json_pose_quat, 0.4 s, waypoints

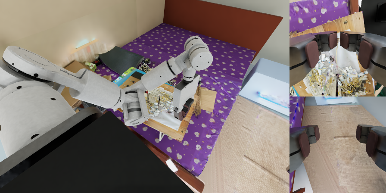R 717 -437 -7, 73 -3 -68, -4 -100 0, 101. L 511 198 85, 0 -12 -99, -100 4 0, 16. Base. Head 45 50. Camera 44 47 798, 46 45 -76, 70 -71 0
{"right": {"position": [0.717, -0.437, -0.007], "rotation": [0.006, 0.916, -0.018, 0.401], "gripper": 0.101}, "left": {"position": [0.511, 0.198, 0.085], "rotation": [0.044, 0.690, -0.721, 0.045], "gripper": 0.016}, "base": [0.000, 0.000, 0.000], "head": [0.778, 0.869]}

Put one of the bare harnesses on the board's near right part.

{"right": {"rotation": [0.006, 0.916, -0.018, 0.400]}, "left": {"position": [0.503, 0.188, 0.032], "rotation": [0.048, 0.637, -0.768, 0.042]}, "head": [0.776, 0.870]}
